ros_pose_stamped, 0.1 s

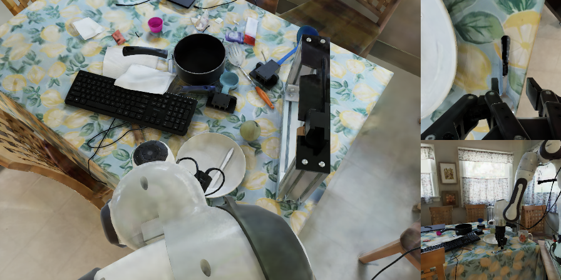R 425 13 45, -1 -1 -100, -68 74 0, 33. Camera 136 -8 971, 43 -15 -89, -34 -94 0
pose: {position: {x: 0.4246, y: 0.0132, z: 0.0452}, orientation: {x: 0.364, y: -0.931, z: 0.001, w: 0.004}}
gripper: {position: 0.0334}

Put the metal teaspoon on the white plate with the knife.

pose: {position: {x: 0.4283, y: 0.0130, z: 0.0446}, orientation: {x: 0.366, y: -0.931, z: 0.001, w: 0.000}}
gripper: {position: 0.0339}
